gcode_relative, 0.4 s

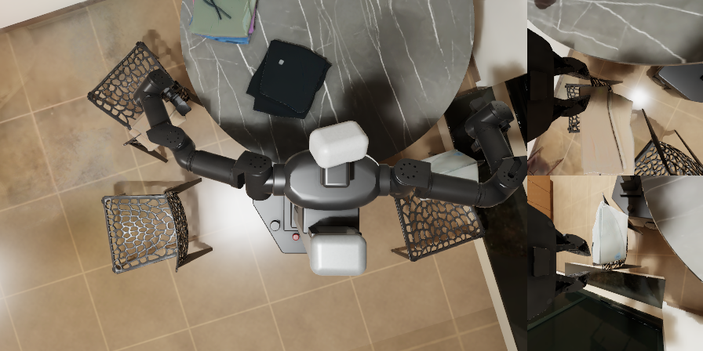R 118 -659 118, -34 -21 -92, 40 -91 6, 37. L 356 606 16, 4 4 -100, -65 76 0, 38. Camera 37 180 2004, -2 2 -100, 0 -100 -2

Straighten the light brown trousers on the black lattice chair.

T1 G91 G1 X0.0 Y0.0 Z0.0 A0.0 B0.0 C0.0 S37.6
T2 G91 G1 X-0.1 Y0.3 Z-1.4 A0.0 B0.0 C0.0 S0.0
